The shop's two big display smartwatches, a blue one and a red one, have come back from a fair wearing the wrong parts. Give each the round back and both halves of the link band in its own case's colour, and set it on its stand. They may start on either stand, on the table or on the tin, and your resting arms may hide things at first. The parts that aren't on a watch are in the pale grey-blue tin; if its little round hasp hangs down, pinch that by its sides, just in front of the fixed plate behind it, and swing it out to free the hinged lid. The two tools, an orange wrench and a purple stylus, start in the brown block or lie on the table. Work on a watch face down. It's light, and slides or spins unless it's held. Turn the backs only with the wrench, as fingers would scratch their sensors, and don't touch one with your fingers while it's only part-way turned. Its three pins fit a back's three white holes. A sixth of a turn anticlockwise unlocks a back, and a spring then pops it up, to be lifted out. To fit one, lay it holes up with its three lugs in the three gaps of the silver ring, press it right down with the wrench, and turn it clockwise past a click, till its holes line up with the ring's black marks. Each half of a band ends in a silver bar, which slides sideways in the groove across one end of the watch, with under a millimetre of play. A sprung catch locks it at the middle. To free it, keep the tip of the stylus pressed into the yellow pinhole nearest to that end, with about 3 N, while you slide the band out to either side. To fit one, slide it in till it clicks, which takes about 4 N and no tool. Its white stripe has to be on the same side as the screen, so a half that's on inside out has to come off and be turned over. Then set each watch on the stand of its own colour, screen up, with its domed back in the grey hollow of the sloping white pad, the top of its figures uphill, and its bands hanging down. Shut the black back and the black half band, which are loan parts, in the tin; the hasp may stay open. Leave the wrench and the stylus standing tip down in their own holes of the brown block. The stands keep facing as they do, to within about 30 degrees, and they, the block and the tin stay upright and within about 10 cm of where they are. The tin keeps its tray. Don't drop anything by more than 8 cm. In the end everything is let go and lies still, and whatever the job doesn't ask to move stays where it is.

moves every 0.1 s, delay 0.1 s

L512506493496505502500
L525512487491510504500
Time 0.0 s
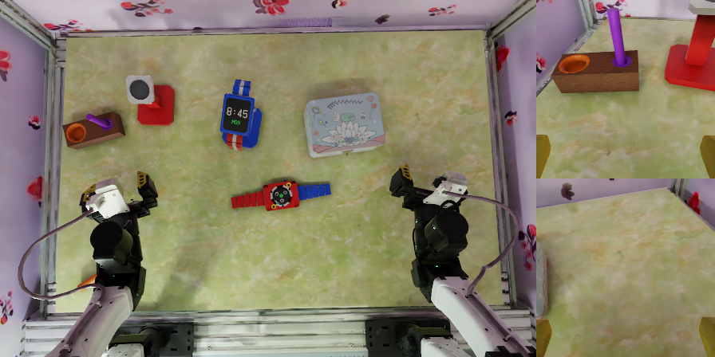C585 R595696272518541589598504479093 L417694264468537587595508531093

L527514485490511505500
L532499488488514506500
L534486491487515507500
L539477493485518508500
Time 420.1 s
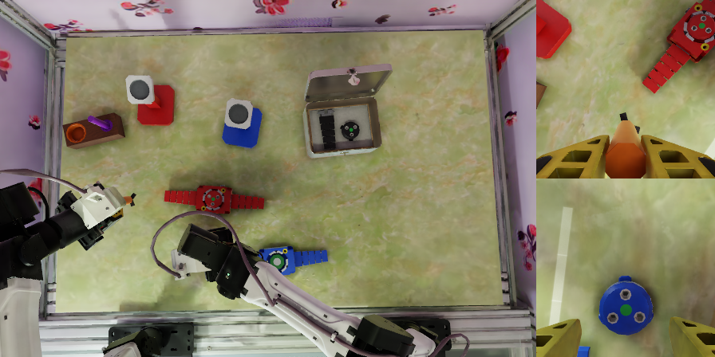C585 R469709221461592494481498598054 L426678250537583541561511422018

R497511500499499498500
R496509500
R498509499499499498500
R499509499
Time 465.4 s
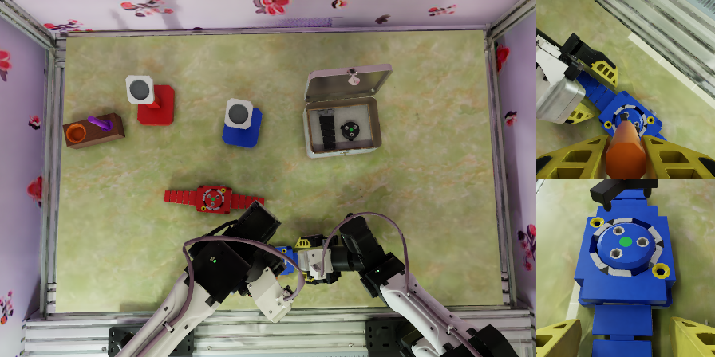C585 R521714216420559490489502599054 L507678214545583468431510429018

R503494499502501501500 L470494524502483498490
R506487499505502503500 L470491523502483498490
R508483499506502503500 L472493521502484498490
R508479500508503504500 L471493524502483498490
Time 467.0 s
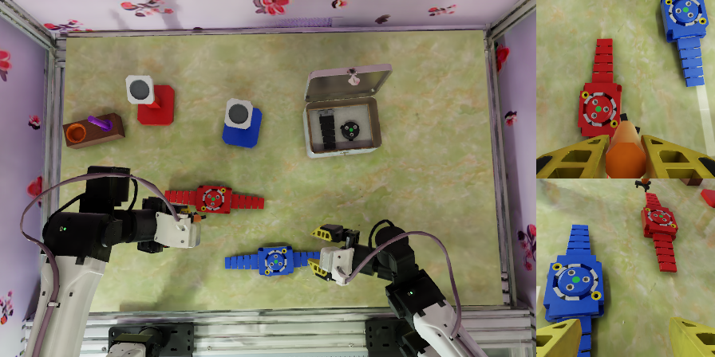C585 R527692228413546518510481598054 L463677241557582504498506400018

R514482537494521499500 L470492534503482499490
R514484535494520499500 L471493535503483499490
R515484536494521499500 L469494536502482499490
R516484537493522499500 L467494537502482499490
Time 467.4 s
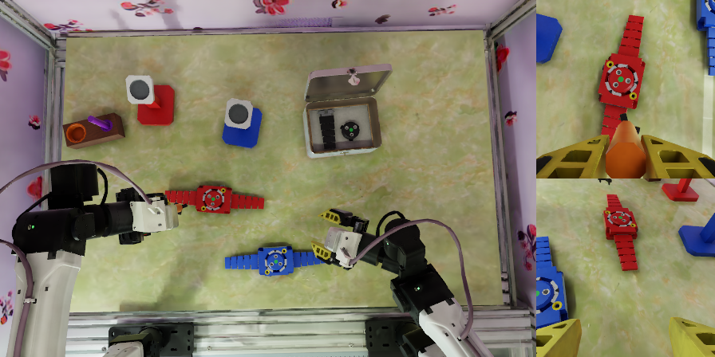C585 R529687238417546530526484595054 L453677247556582514516506401018

R515484536494521499500 L468493536502483500490
R516485537494522499500 L466493537502482500490
R517487537493523499500 L466493537502481500490
R517490535492522499500 L467495535502482500490
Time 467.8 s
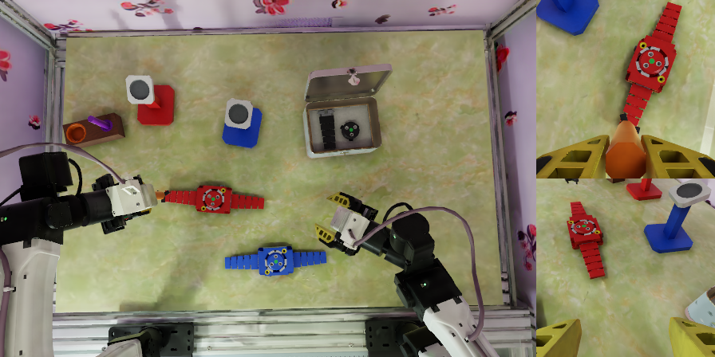C585 R532681248422547543542487590054 L442676254554581522533504406018

R518491537492523499500 L464495536502481501490
R519492538491524499500 L462495537502480501490
R519493536492523499500 L463495536503481502490
R520491537492523499500 L460495537502480502490
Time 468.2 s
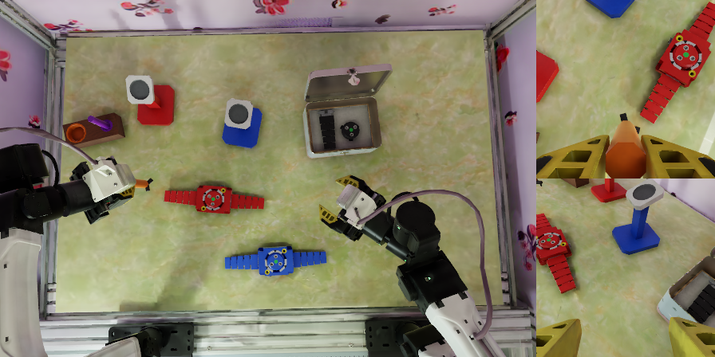C585 R534676257431548554557491582054 L432676261550581531550502413018

R521490537492524499500 L458496537502480502490
R520491535493523499500 L459496536502481503490
R520491535493524499500 L457497536501480504490
R521492536492524499500 L455497536501479504490
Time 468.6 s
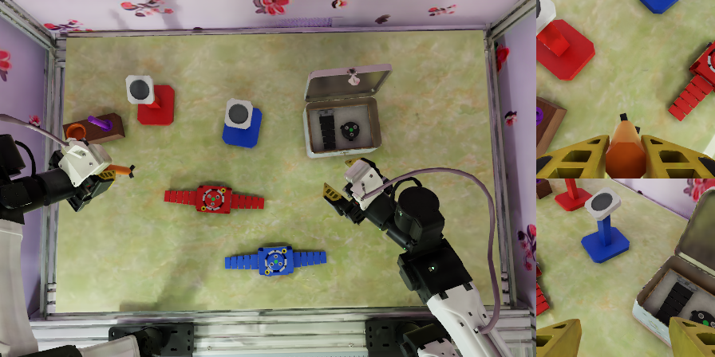C585 R537670267441550563570495571054 L422675268545580538565500424018

R520493534493523499500 L457497535501480504490
R519491534493523499500 L454498535501479505490
R519492533493524499500 L452498536501478505490
R517493531493522499500 L455497534501479505490
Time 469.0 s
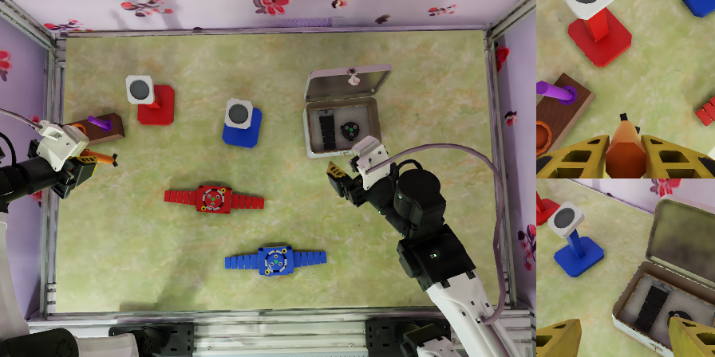C585 R540666276452553570582498558054 L412675275539581544577498436018

R518493531493523499500 L453498534501478505490
R520493532493524499500 L451498535501477505490
R519494530493522499500 L454497533502479505490
R520493531493524498500 L451499534502478505490
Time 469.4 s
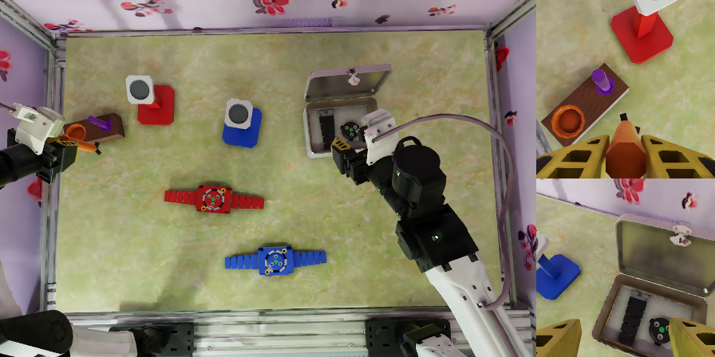C585 R543661286465556575591501542054 L401675282530582549587497452018

R521494530493524498500 L452499533501478505490
R520496527493522498500 L455499531502480505490
R514506522492519497500 L467506528501484505490
R509514518491516496500 L477512523501488505490
